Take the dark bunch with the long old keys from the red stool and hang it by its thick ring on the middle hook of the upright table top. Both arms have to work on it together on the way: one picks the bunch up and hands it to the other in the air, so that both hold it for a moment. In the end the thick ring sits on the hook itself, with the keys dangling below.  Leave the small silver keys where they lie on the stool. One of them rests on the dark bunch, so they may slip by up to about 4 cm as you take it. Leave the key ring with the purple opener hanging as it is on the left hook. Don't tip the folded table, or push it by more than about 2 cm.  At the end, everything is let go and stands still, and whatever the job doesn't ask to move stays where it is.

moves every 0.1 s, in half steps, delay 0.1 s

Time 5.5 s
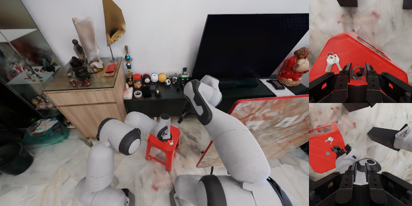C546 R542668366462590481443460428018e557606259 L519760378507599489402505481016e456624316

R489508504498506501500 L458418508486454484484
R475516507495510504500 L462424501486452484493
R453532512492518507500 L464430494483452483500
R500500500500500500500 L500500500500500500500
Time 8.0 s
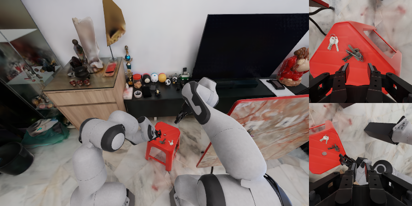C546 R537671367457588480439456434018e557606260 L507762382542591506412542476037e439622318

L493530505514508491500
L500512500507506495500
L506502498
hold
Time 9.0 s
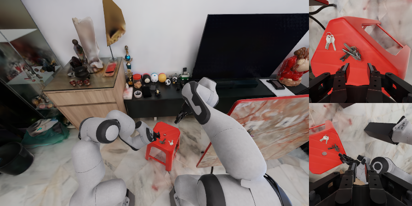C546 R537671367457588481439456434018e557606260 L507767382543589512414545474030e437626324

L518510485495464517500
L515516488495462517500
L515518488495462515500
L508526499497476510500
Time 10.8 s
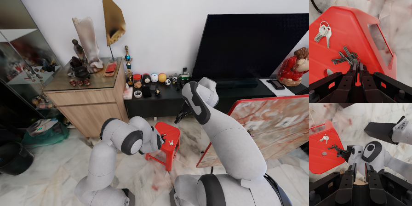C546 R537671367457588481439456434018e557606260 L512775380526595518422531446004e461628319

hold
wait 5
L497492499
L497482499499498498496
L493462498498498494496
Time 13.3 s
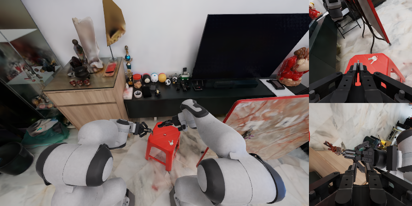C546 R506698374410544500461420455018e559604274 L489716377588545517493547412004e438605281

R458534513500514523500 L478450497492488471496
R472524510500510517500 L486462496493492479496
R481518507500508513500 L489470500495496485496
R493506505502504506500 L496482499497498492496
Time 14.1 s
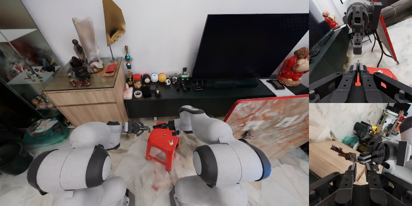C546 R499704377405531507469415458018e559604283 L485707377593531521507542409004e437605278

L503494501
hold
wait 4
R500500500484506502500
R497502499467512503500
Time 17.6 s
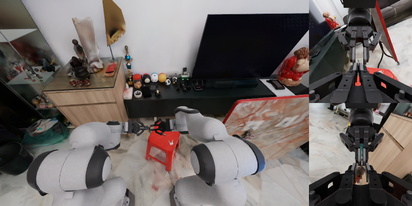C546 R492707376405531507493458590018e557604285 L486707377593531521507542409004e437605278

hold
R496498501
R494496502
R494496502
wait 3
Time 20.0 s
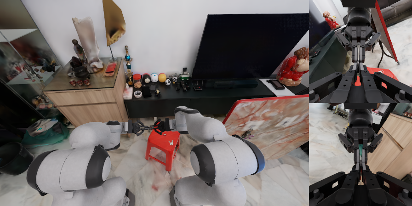C546 R492707377405531508494458591004e557604285 L486707376593531521506542409014e437605278

L468498501501498502535
R506496492505496496496 L449500499501498502527
R511490488511492494496 L442502497500500500518
R515480478521486488496 L440506498500500500510
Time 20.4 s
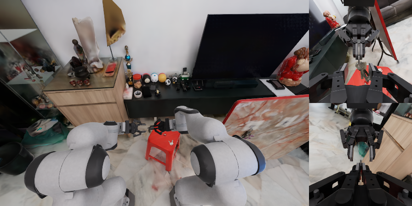C546 R492706375406533506490455589004e557604282 L478707376593531521507542409049e435605278

R519476470529482485496 L439510503
R524470460533478480496 L444510503
R526468455537474478496 L448508502
R529464451541472477496 L460508501
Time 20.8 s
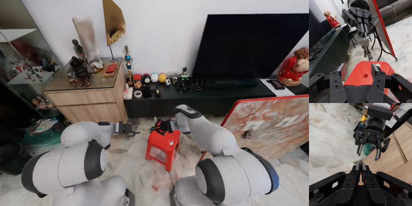C546 R496700368411545500468437571004e559605268 L467708376593531521507542409050e433605280

R529464451543472476496 L471506502
R531464449544470474496 L485504501
R529464449544470474496 L490502501
R538460446544472474496 L494502500
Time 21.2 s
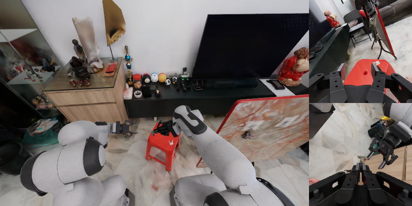C546 R502691358421561498443427538004e560611246 L464709376593531521507542409050e431605281

R548458443544474474496 L494502502
R576450433539488473496 L494502502
R599446426536500475496 L494502502
R621448427523516481496 L494502502
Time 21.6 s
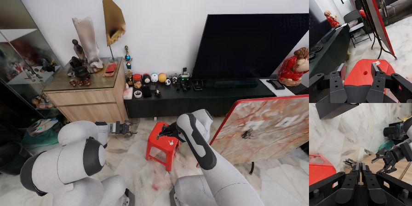C546 R516680346434574511426433509004e557628221 L464709376593531521507542409050e431605281

R625452434512528487496
R630460447504534492496
R633462450501536496496e404566481
R637466455500536500496e408534503
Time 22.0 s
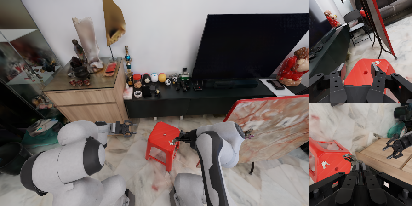C546 R543671334444577530426437524004e544650205 L463709377593531521507542409050e431605282

R638468459498538501496
R638476466499534503496
R639478472499532504496
R644484481499532509496
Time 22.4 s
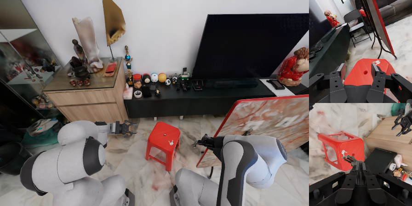C546 R572665326453576544436436543004e531650209 L463709377593531521507542409050e431605282

R646486486500532511496e503424544
R645490489501534515496e513418548
R645492491502536516496
R646494493505538520496
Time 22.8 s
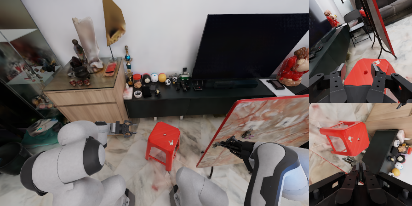C546 R603663323459572557457430557004e534636217 L463709377593531521507542409050e431605282

R645492497508542523496
R639492502512546528496
R628494503513548529496
R618496505513546531496
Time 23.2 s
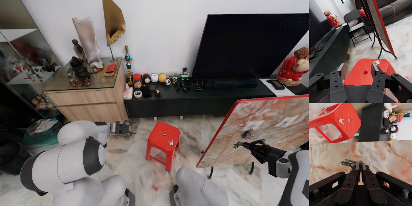C546 R632662323469560574493421561004e542625225 L463709377593531521507542409050e431605282

R612496505515546531496e537458544
R611498507517546530496e538460546
R613500507517546530496
R612500511522544531496
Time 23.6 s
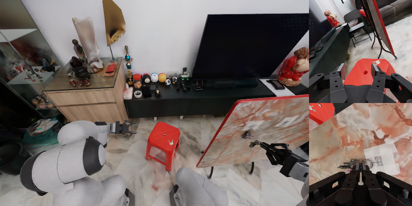C546 R656662323486545588532418547004e551618232 L463709377593531521507542409050e431605282

R614500515525544529496
R612506515529542528496e556476539
R610506518533542527496e558476545
R607506519534538524496
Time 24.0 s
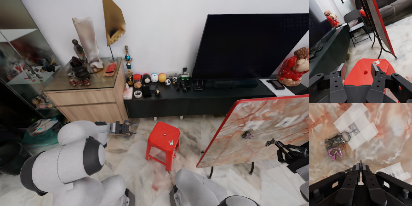C546 R678662326508524597561422514004e562615237 L463709377593531521507542409050e431605282

R601508521535536521496
R586508516531532516496
R578508510526528514496
R554502508519520510496
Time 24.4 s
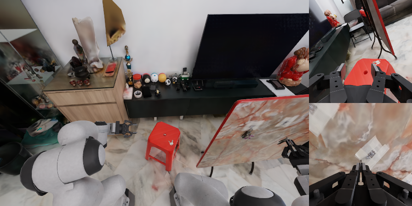C546 R696664330529504596571432482004e572614242 L463709377593531521507542409050e431605282

R543502506513514506496
R520500501505508502496
R510500499
hold
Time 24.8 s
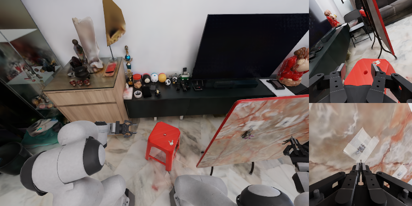C546 R701664331534500594572435474004e577614242 L463709377593531521507542409050e431605282

hold
hold
hold
hold
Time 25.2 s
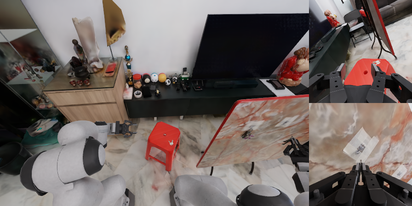C546 R701664330535500594572435474004e577614243 L463709377593531521507542409050e431605282

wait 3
R505498513
R508498527
R514496546
R519496553
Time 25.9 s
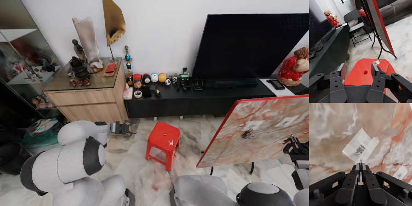C546 R702664336535500594572435474004e579614245 L463709377593531521507542409050e431605282

R523494551
R523496551
R519498542
R515498535
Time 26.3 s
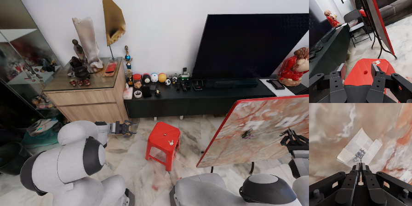C546 R706662346535500594572435474004e584613250 L463709377593531521507542409050e431605282

R507500521
R503502516
R501508510
R501510508
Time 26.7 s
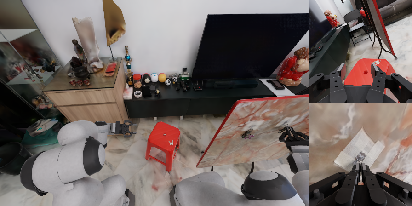C546 R707662350535500594571435474004e586614251 L463709377593531521507542409050e431605282

R501512502
R500514500
R500516500
R501514502
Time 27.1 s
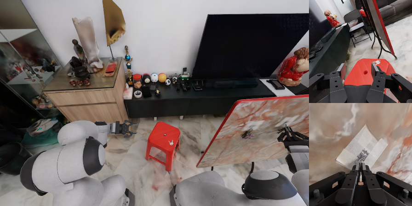C546 R707665350535500594571435474004e587614252 L463709377593531521507542409050e431605282

R501508502
hold
hold
hold
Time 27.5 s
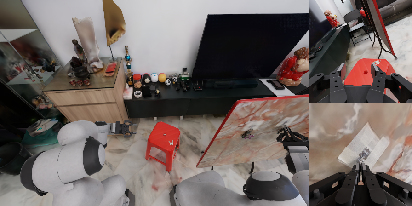C546 R707666351535500594571435474004e588614251 L463709377593531521507542409050e431605282

R502502499501500502528
R502502499501500502528
R502502499500500500525
R500502500500498500516
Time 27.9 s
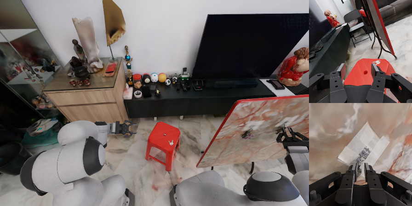C546 R707666350535500594572436473024e588615251 L463709377593531521507542409050e431605282

R500502500500498500508
hold
R496500489
R491502480
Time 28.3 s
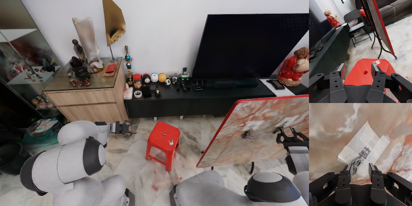C546 R707666350534500594572435474032e588615250 L463709377593531521507542409050e431605282

R483500459
R477500449
R473500442
R472500440
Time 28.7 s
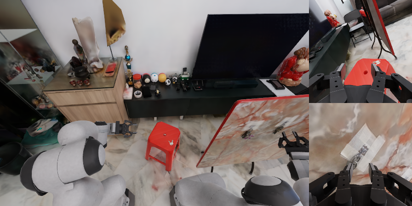C546 R704666340535500594572435474032e583614247 L463709377593531521507542409050e431605282

R476500449
R481498458
R487500481
R494500496
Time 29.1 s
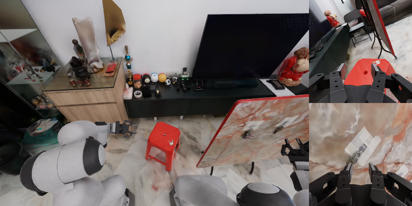C546 R700666331535500594572435474032e577614243 L463709377593531521507542409050e431605282

R497502503
hold
hold
hold
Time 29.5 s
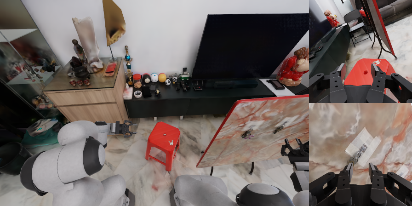C546 R700666332534500594572435474032e577614243 L463709377593531521507542409050e431605282

hold
hold
hold
hold
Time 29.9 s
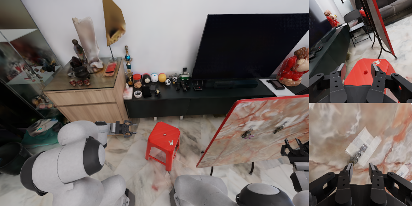C546 R700666332534500594572435474032e577614243 L463709377593531521507542409050e431605282

hold
hold
hold
hold
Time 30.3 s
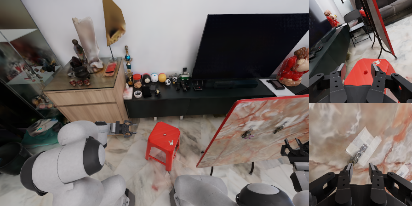C546 R700666332534500594572435474032e577614243 L463709377593531521507542409050e431605282

hold
hold
hold
hold
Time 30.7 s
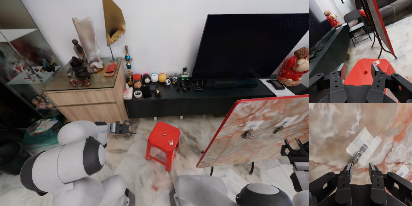C546 R700666332534500594572435474032e577614243 L463709377593531521507542409050e431605282

done
